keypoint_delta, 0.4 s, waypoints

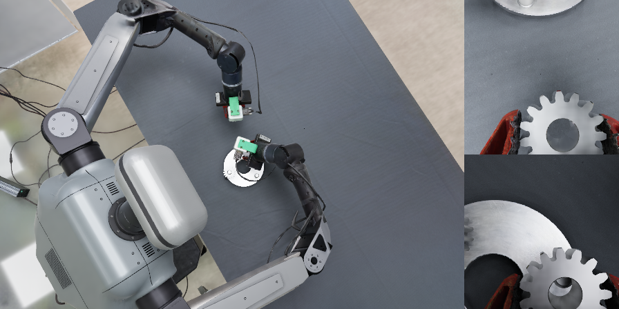R 57 1176 138, -47 87 17, 33 0 94, 42. L 11 1149 258, 4 86 -50, -100 -1 -9, 42. Camera 1231, 0 99 11, 100 0 0

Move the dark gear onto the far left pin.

R500503501514500539486500461 L500500500542500504459500496
